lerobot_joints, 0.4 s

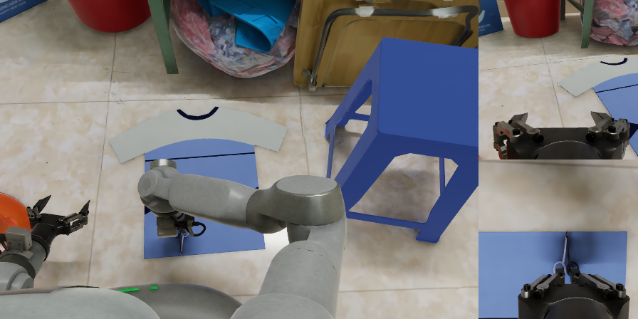R joints -13 73 -66 65 -55 25 -54, 377 -46 19, -1 -1 -100, -5 100 -1, 8. L joints 83 -74 -23 -93 -11 12 0, 435 214 138, 82 -13 -56, -17 -99 -2, 97. Camera 24 -187 1167, 44 -2 -90, -4 -100 0
{"right_j1.pos": -13.3, "right_j2.pos": 73.4, "right_j3.pos": -65.8, "right_j4.pos": 65.3, "right_j5.pos": -55.2, "right_j6.pos": 25.3, "right_j7.pos": -54.0, "right_grip.pos": 8, "left_j1.pos": 83.0, "left_j2.pos": -74.0, "left_j3.pos": -22.8, "left_j4.pos": -93.4, "left_j5.pos": -11.1, "left_j6.pos": 12.1, "left_j7.pos": 0.1, "left_grip.pos": 100}

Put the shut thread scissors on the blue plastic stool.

{"right_j1.pos": -7.7, "right_j2.pos": 65.4, "right_j3.pos": -63.2, "right_j4.pos": 81.5, "right_j5.pos": -49.5, "right_j6.pos": 26.7, "right_j7.pos": -63.4, "right_grip.pos": 0, "left_j1.pos": 83.0, "left_j2.pos": -74.0, "left_j3.pos": -22.8, "left_j4.pos": -93.4, "left_j5.pos": -11.1, "left_j6.pos": 12.1, "left_j7.pos": 0.1, "left_grip.pos": 100}
